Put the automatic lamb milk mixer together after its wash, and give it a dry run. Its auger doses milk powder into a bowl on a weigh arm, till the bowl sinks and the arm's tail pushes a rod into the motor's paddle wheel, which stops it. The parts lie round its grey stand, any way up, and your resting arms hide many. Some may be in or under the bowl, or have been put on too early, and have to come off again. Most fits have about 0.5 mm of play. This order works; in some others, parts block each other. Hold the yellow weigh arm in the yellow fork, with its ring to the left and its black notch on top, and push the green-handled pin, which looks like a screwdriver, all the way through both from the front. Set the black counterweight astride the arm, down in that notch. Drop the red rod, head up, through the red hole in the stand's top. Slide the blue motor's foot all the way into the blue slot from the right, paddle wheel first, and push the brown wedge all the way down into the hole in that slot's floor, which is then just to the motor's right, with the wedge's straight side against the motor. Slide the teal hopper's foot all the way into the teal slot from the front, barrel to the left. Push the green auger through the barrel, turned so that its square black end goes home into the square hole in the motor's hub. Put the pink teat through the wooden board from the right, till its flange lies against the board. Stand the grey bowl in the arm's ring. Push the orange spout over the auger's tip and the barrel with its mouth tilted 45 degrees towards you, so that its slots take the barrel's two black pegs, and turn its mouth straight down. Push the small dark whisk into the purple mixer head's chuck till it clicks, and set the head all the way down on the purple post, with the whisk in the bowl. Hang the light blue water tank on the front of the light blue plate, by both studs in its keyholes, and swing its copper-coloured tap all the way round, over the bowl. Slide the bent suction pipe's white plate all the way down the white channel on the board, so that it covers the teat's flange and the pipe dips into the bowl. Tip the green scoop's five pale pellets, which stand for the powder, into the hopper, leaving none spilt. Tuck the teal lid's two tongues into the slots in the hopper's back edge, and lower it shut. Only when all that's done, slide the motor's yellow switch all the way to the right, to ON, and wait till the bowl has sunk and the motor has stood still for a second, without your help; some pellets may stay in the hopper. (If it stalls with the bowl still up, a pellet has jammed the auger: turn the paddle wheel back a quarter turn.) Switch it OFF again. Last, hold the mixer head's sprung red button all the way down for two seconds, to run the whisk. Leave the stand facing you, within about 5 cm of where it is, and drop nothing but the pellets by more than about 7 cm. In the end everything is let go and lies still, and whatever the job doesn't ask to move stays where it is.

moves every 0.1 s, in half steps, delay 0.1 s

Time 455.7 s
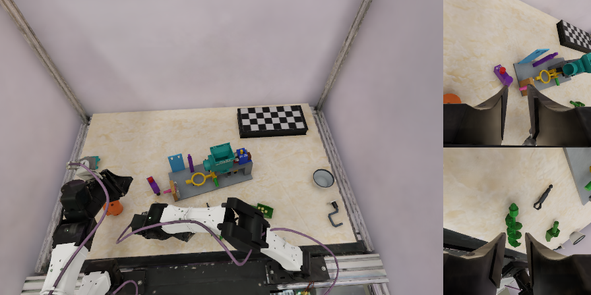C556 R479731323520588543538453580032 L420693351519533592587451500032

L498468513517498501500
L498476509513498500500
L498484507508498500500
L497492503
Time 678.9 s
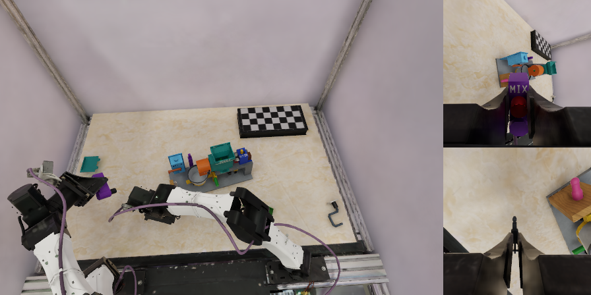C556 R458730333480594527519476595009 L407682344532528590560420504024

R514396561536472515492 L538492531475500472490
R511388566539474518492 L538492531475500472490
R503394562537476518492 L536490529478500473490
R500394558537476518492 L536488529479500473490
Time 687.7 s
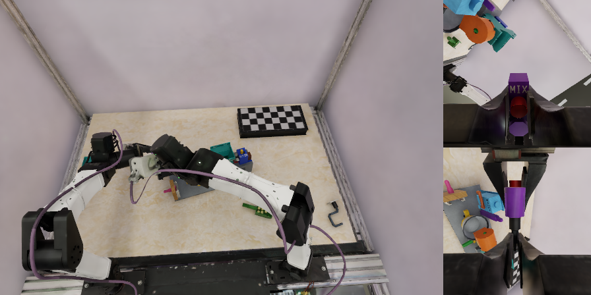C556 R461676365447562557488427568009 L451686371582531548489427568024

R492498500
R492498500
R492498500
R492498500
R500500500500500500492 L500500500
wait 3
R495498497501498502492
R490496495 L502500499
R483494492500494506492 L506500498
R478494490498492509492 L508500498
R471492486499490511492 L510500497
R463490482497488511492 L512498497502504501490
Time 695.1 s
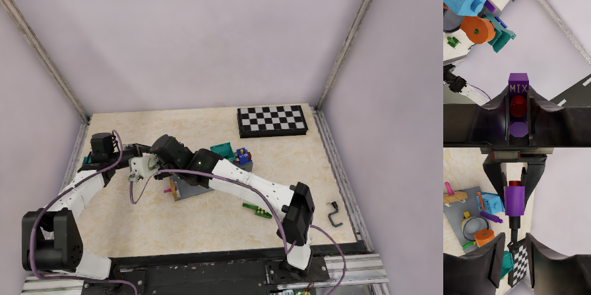C556 R460676365446562557488427568034 L451686371582531548488428568024

R503492489
R509488483
R515482479
R527472471
R535470463
R530482466
R522498475498500492500
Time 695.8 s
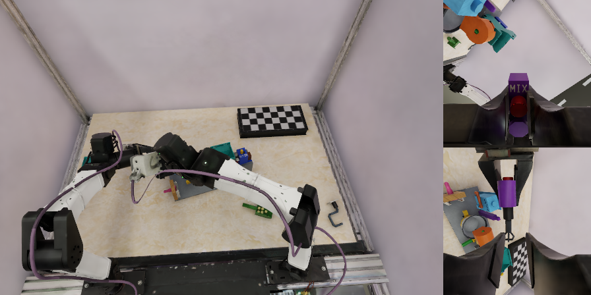C556 R463670362443559557491426567034 L451686371582531548488428568024

R512516484497500490500
R509528489497500488500
R507528490497500488500
R507528490497500488500
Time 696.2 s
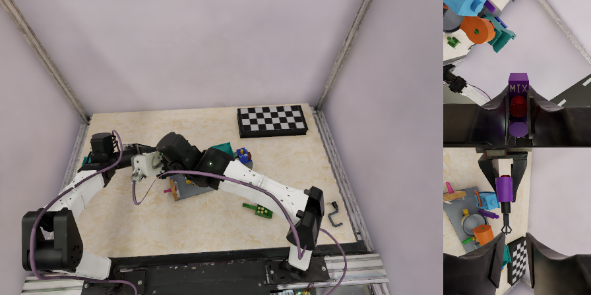C556 R464667361442558557491426566034 L451686371582531548488428568024

R505526490497500490500
R504520493498500492500
R503514497
R502504501
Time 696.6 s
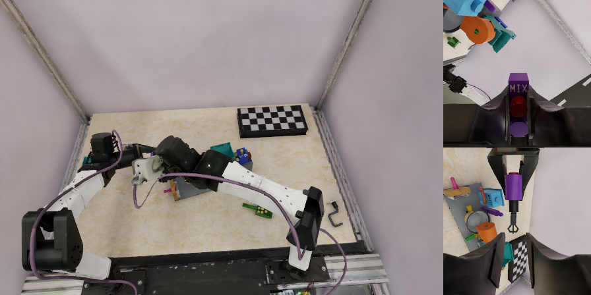C556 R465670360445561557488427567034 L451686371582531548488428568024

hold
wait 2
R526508505495512512500 L513510502502504514490
R552514508492522523500 L524522505506508527490
R576514509490530536500 L528526509508512541490
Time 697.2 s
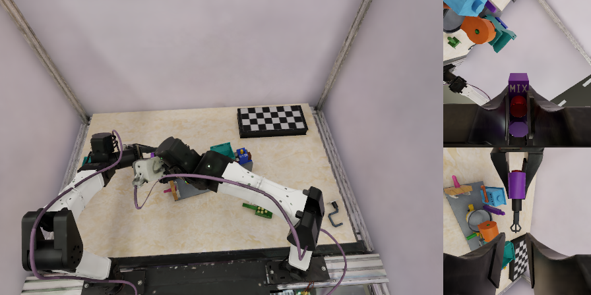C556 R467673359446563556488429569034 L451686371581533548489428568024

R581488514491534548500 L529536506510514549490
R575468520494536558500 L520550505506514555490
R566468518495536560500 L515564502500512558490
R561482516494534558500 L511568501498512559490
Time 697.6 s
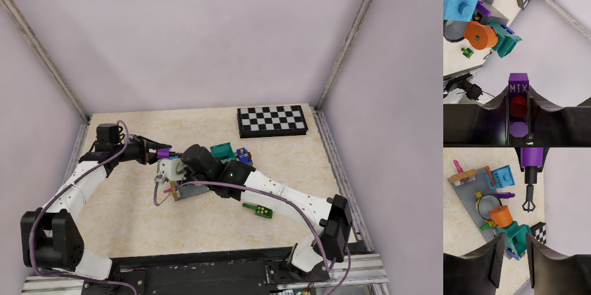C556 R482678358448559561510433573034 L456684373576545547508422562024

R560492514492534557500 L510564499500512558490
R560496514492532557500 L508562498500512558490
R562492513492532557500 L506560498500512558490
R562488513492532557500 L504556501502512558490
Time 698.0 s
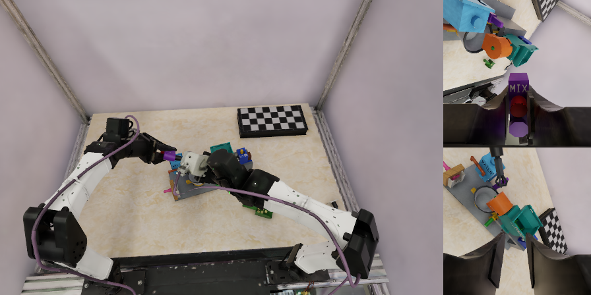C556 R496681359449552569537441572034 L458688373566561544530425559024

R560488514494530556500 L502554501502512556490
R560492512493530554500 L501554502502512556490
R562496511491528555500 L499552502502512556490
R561498509490528553500 L497550505501512554490
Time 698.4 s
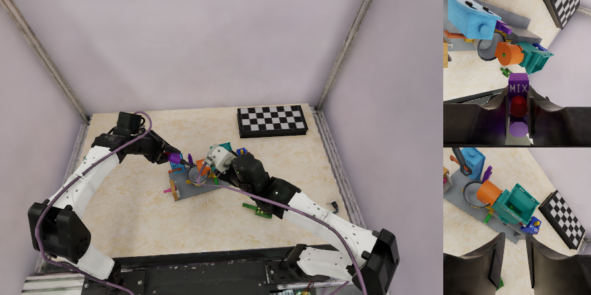C556 R510683359452544576561454565034 L460690373552573544550432554024

R562498511492528552500 L497550505501512554490
R559498510492526552500 L495548506503510551490
R560500507492526552500 L495546504503510551490
R561502509492526550500 L495544504502510549490
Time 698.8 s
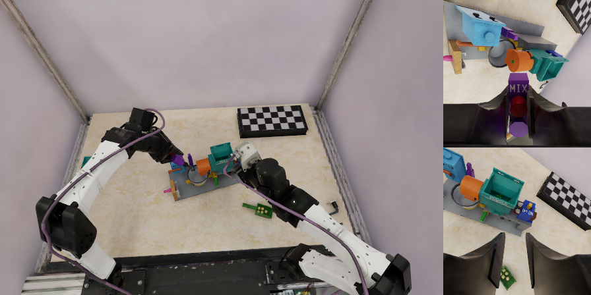C556 R523686359458538583580473553034 L462692373538581544566443548024

R560502507492524550500 L495540506502510549490
R560502507492524550500 L494540508501510548490
R560506507491522548500 L493542506501510548490
R558506506493522548500 L492542507501508548490
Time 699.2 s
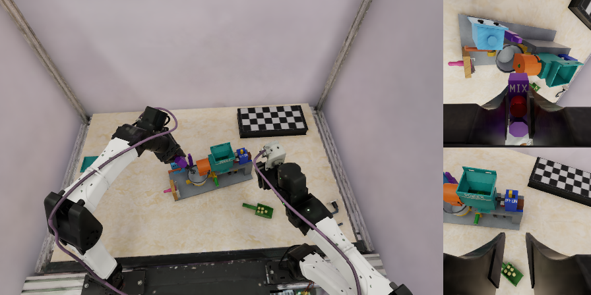C556 R537689360467534588593494537034 L463694373526586545578454543024

R558506506493520548500 L491540505501508548490
R558508506493520548500 L492538507501508546490
R558506506493518548500 L492536507503508545490
R529500506498508536500 L490536509502508543490
